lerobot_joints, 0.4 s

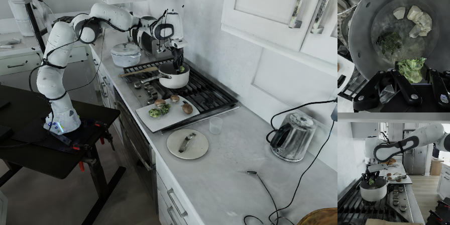R joints 37 31 3 -80 -8 117 43, 585 451 135, 14 0 -99, 4 100 1, 45. Camera 905 -755 744, -25 76 -61, 95 31 0
{"j1.pos": 36.8, "j2.pos": 30.7, "j3.pos": 3.0, "j4.pos": -80.4, "j5.pos": -8.0, "j6.pos": 117.1, "j7.pos": 43.1, "grip.pos": 52}

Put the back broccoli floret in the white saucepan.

{"j1.pos": 36.6, "j2.pos": 33.4, "j3.pos": 2.3, "j4.pos": -80.9, "j5.pos": -8.9, "j6.pos": 120.8, "j7.pos": 44.1, "grip.pos": 6}
